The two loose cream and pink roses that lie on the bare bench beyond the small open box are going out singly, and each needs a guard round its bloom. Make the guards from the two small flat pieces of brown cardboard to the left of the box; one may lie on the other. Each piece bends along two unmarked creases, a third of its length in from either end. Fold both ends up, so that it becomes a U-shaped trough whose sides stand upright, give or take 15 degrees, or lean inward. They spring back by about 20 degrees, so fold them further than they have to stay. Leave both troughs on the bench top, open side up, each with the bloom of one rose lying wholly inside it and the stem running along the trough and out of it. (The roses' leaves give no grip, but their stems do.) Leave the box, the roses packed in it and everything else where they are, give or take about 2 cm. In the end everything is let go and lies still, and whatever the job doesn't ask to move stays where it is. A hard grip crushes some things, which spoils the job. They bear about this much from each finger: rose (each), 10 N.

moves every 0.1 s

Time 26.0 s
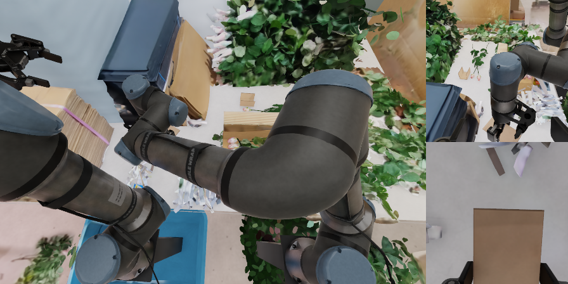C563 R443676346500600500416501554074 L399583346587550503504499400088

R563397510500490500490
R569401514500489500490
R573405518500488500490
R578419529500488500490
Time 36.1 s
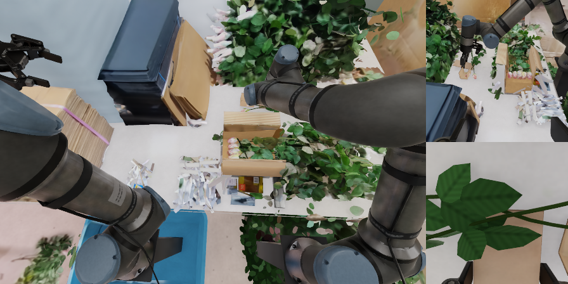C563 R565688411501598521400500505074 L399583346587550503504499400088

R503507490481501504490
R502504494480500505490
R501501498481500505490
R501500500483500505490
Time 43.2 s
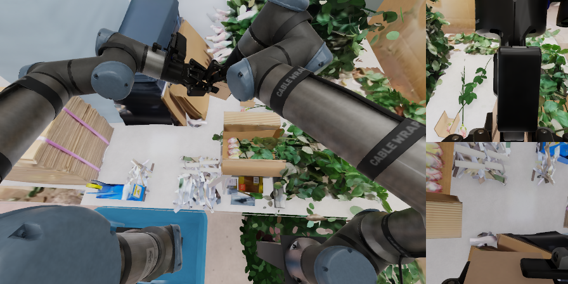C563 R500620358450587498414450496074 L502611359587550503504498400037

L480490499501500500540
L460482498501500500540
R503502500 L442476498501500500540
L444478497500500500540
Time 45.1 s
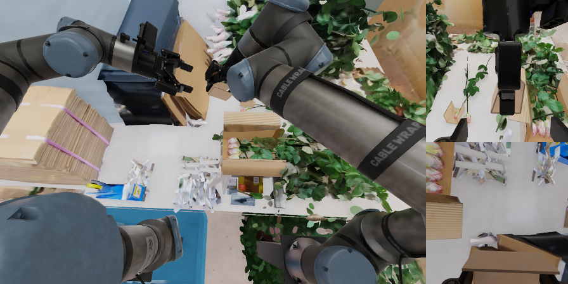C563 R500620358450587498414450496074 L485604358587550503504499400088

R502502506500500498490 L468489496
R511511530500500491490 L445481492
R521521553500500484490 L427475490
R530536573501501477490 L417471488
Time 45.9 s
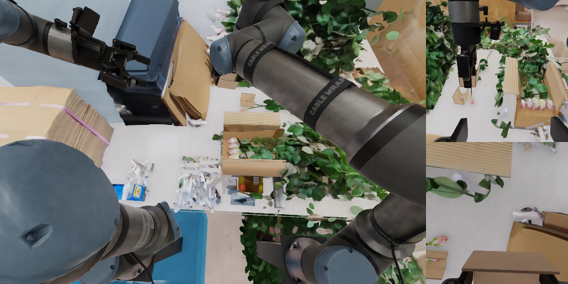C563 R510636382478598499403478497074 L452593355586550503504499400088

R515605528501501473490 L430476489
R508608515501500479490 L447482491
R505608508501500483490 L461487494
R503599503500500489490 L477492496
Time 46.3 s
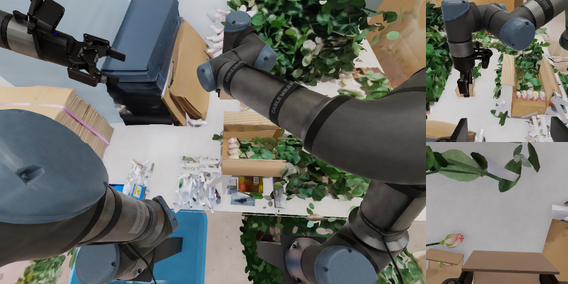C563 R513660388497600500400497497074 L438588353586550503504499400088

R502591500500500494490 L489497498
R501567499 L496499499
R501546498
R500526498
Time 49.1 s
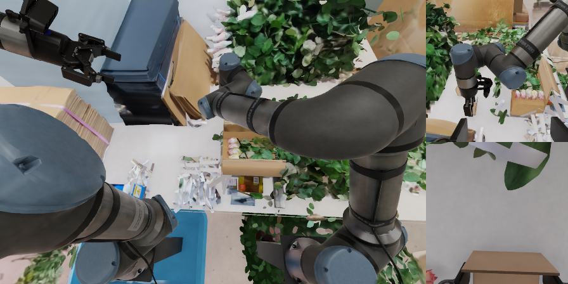C563 R513691388501600500400501497084 L436587352587550503504499400088

R501483500500500500508
R501469500
R500451500500495500500
R498435501500491501500
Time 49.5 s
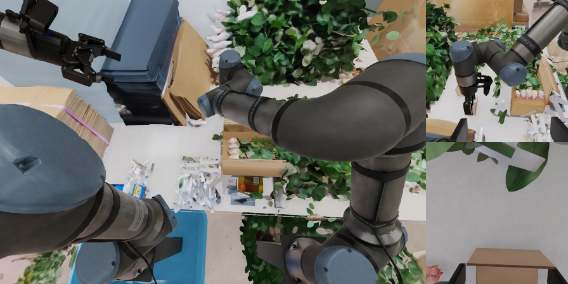C563 R513687388501600500400501496087 L436587352587550503504499400088

R495446501500466501500
R493462501500443501500
R491476501500425501478
R489486501500415501478
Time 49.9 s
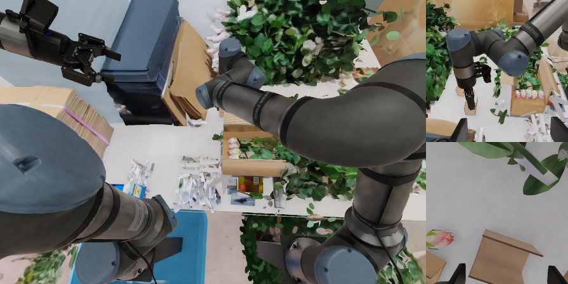C563 R512678388501600499409500458087 L436587352587550503504499400088

R488489501501411501478
R488491501501409501490
R489492500501412500493
R489493500500416500500
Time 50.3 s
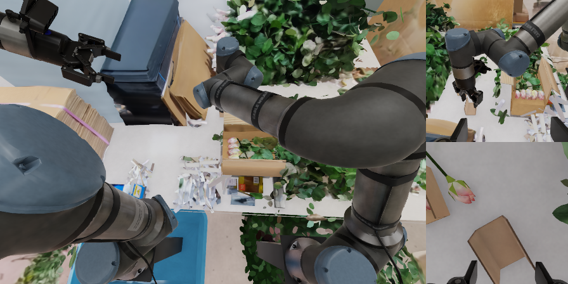C563 R510677388500600500459500409065 L437587352587550503504499400088

R491494500500435500500
R494495500500455500500
R496495500500475500500
R498495500500490500500
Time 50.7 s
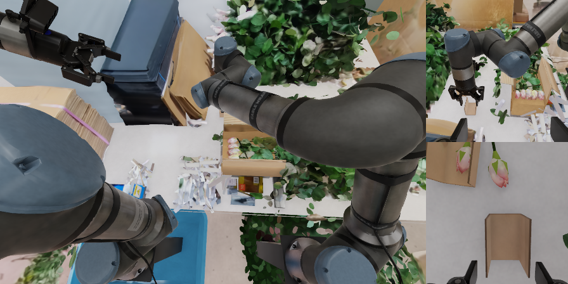C563 R509676388500600500501500400065 L437587352587550503504499400088

R498495500500496500500
R499495500
R499495499
R499495499
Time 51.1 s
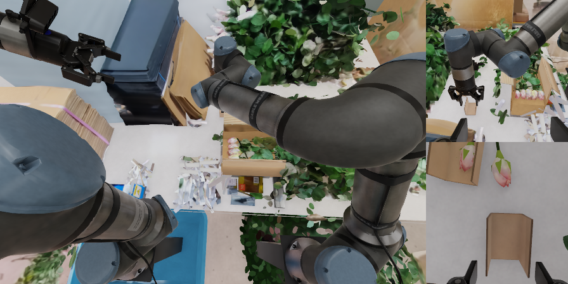C563 R508676388500600500503500400065 L436587352587550503504499400088

R499496499
R499496500
R499496500
R499497501
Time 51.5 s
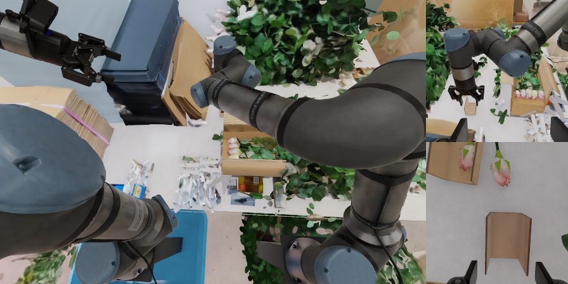C563 R508676388500600500503500400065 L436587352587550503504499400088

hold
hold
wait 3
R499511500
R498521499
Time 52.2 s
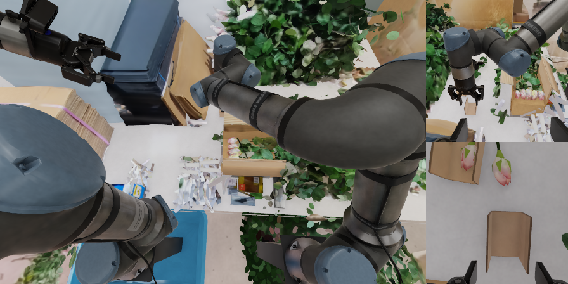C563 R508675389500600500503500400065 L436587352587550503504499400088

R496536499
R495550497
R496548498
R496543498
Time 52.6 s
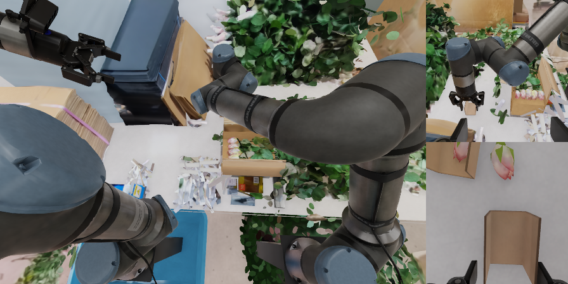C563 R507684389500600501503501400065 L436587352587550503504499400088

R498530498
R500519498
R501511498500500500473
R501506498500500500473
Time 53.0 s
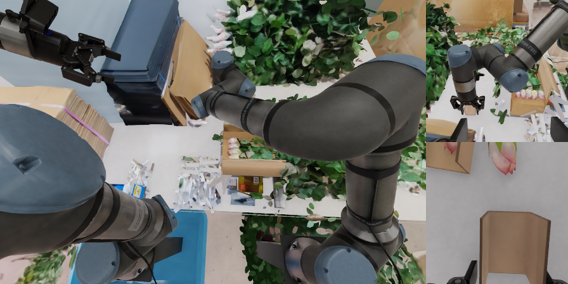C563 R506689388500600501503501400065 L436587352587550503504499400088

R501504498500500500473
R501503499
R506501500499500500488
R510500500499500500494
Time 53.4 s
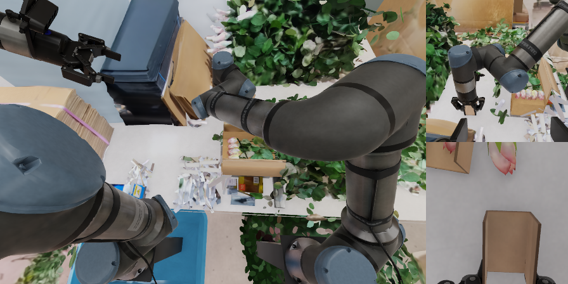C563 R506690388499600501503501400044 L436587352587550503504499400088

R525500503499500499494
R539499506499500499494
R548500506
R552500506
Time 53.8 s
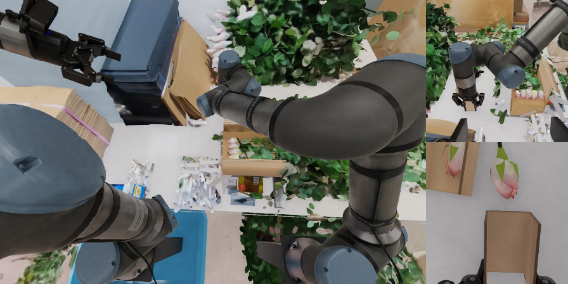C563 R513690389500600500503500400044 L436587352587550503504499400088

R550499504
R546498502
R541497500
R537496498
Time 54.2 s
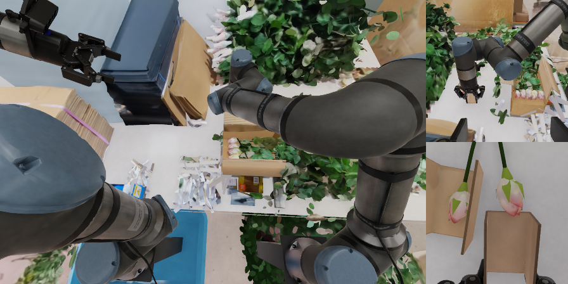C563 R523690390500600500503500400044 L436587352587550503504499400088

R527490499
R518485499
R507480499501500501490
R499477498
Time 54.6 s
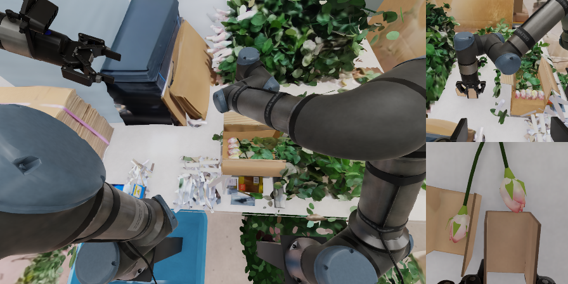C563 R529687389500600500503500400044 L436587352587550503504499400088

R491477497500500503490
R486478496500500504490
R485482497500500504490
R487486498500500503490
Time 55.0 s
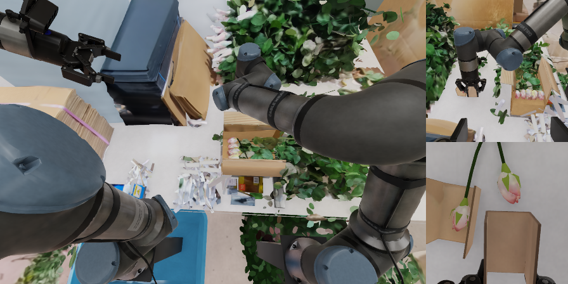C563 R527683388498600500503500400044 L436587352587550503504499400088

R492491499
R496494500
R498496501
R499497501
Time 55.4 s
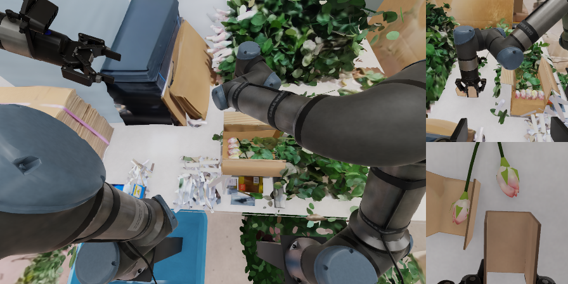C563 R526681388497600500503500400044 L436587352587550503504499400088

R499497501
R499497501
R500498501
R500498501
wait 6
R501503495500496502490
R502505491499492504490
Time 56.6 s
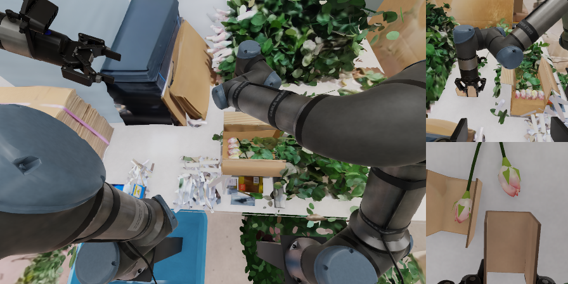C563 R526681388496600500504500400044 L436587352587550503504499400088

R503509484499486507490
R505512479499482509490
R506516481499483509490
R507519483499485508490
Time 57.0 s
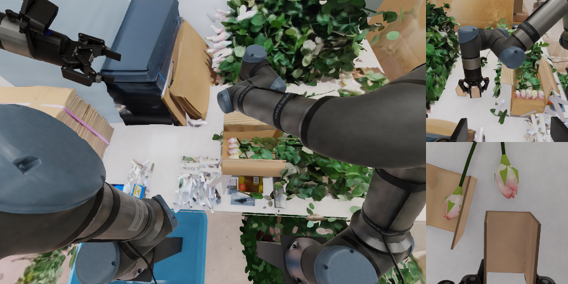C563 R527683384490599498517500401044 L437587352587550503504499400088

R507520490499490506490
R506520495499494504490
R504516498499497502490
R503511498
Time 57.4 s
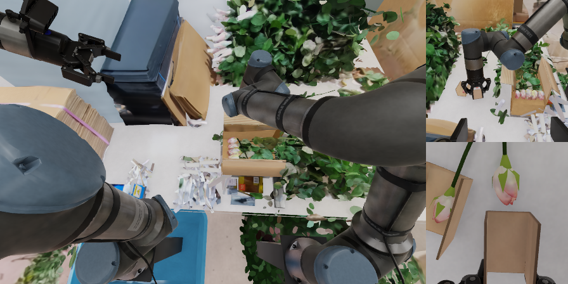C563 R528687383486599497523501403044 L437587352587550503504499400088

R501507499
R501505499
R500504499
R500503499
R500503499
R500503499
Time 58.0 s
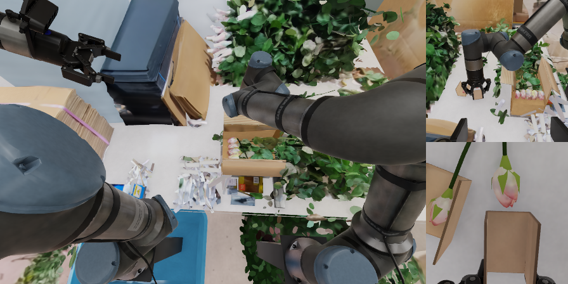C563 R528688383485599497523500403044 L437587352587550503504499400088

R500502499
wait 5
R503500501
R506500502500499500490
R512500503500497500490
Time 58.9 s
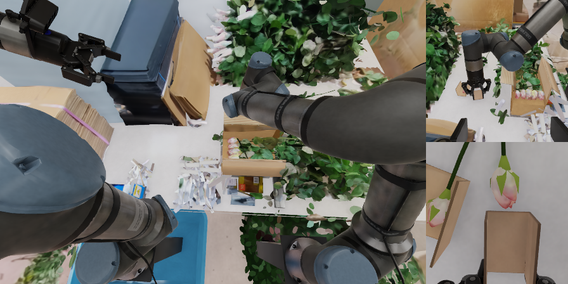C563 R529688383486599496524500403044 L437587352587550503504499400088

R518500505500496500490
R519500505500496500490
R519500505500496500490
R513500504
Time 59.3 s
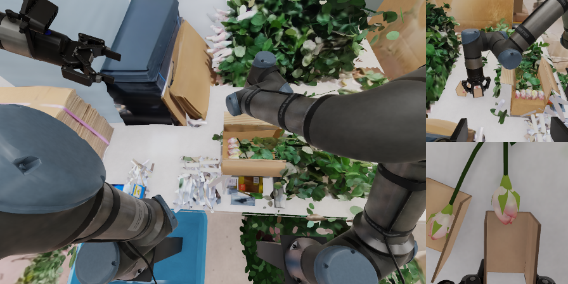C563 R532688383486599496527500404044 L437587352587550503504499400088

R507500502
R503500502
R501499501
hold
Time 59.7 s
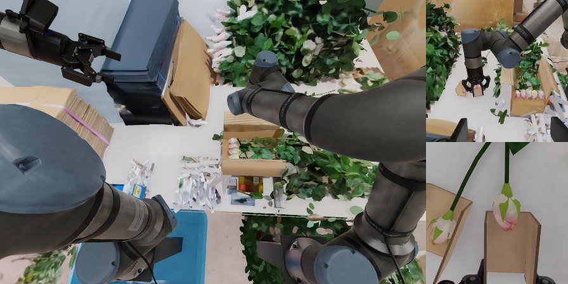C563 R534688384486599496528500404044 L437587352587550503504499400088

hold
R507499502501499500490
R514499504501497499490
R523500505501495499490
R530500507501493498490
R531500507501494498490
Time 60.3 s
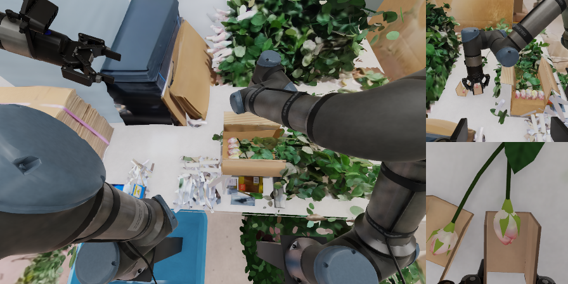C563 R537689384486599496531500405044 L437587352587550503504499400088

R530499508501495498490
R523499506501496499490
R516499505
R510499503
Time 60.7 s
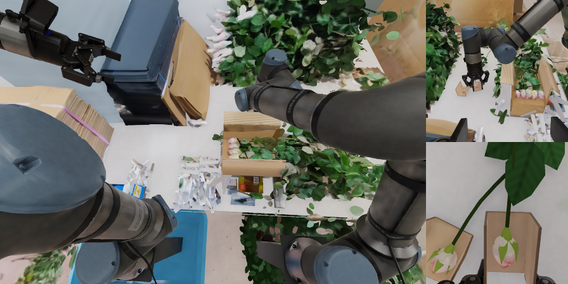C563 R544689386488599496535500406044 L437587352587550503504499400088

R505499502
R502500501
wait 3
R501499499
R501498497
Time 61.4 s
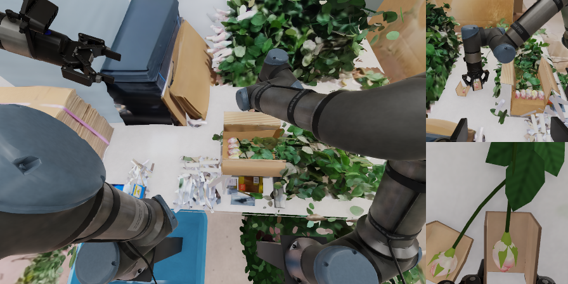C563 R545688386488599496536501407044 L437587352587550503504499400088

R501497497500501500514
R500496496500501500512
R495489496500500500512
R491484495500500500512
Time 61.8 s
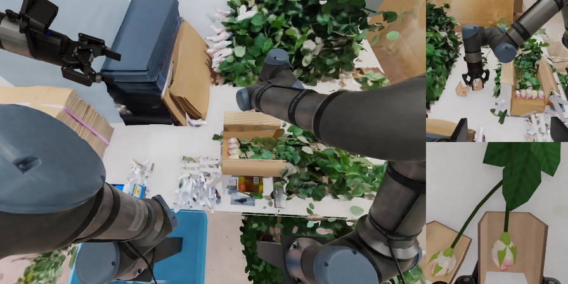C563 R545688385488599496535500406055 L437587352587550503504499400088

R481471495500501499509
R472460496500502498506
R464447506502505494507
R458438515503508491506
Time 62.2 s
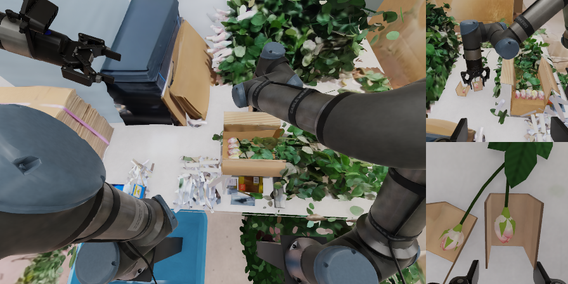C563 R540680385490599496534500406062 L437587352587550503504499400088

R460440519504509489500
R464444520504509490500
R474460514503507492500
R484474509502504495500
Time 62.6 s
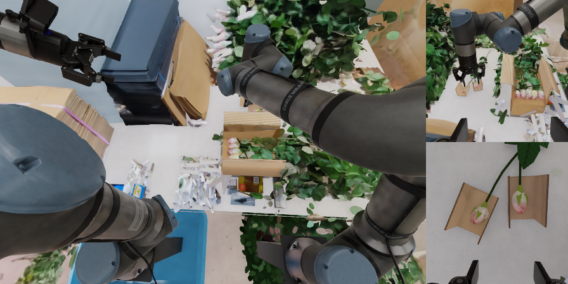C563 R531667390498600499527500404063 L437587352587550503504499400088

R491485504501502498500
R495492501
R497495500
R498497500
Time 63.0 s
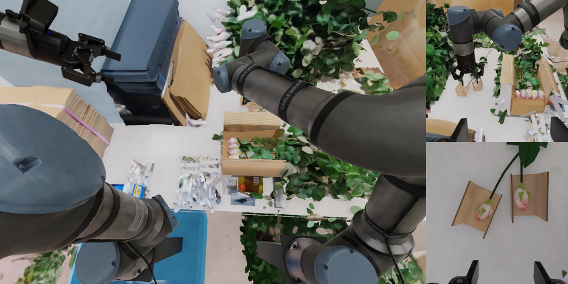C563 R530665391500600500526500403063 L437587352587550503504499400088

R498497500
R498497500
R498498499
hold
hold
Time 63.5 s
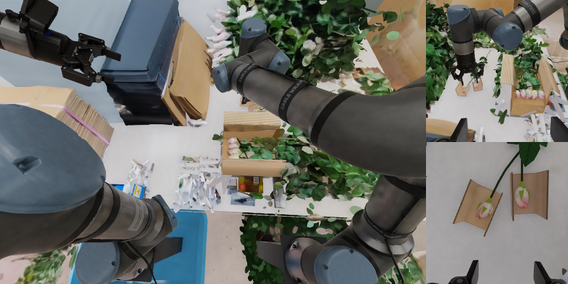C563 R529664391500600500526500403063 L437587352587550503504499400088

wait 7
R511509496500498500500
R522518492500495500500
R537530486500491500500
R549540481500488500500
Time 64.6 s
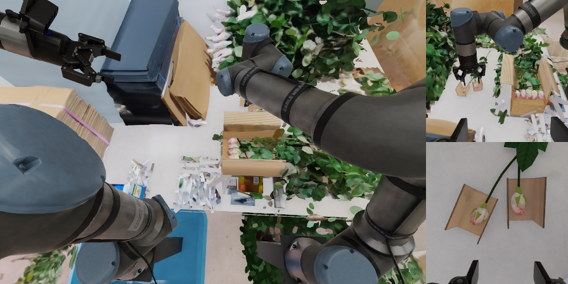C563 R534668389500600500529500404063 L437587352587550503504499400088

R545546483500489500500
R538549486500491500500
R526550493501495500500
R516552498
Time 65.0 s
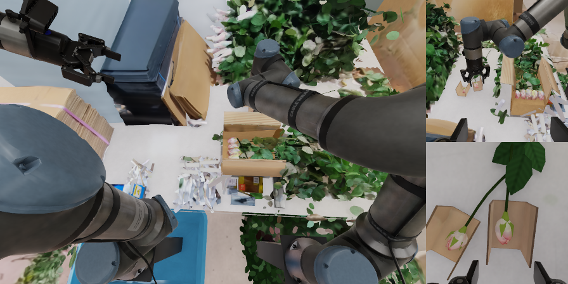C563 R543679385499600500537500407063 L437587352587550503504499400088

R509545500500499500491
R505536501500500499491
R503525500500500499491
R502516500
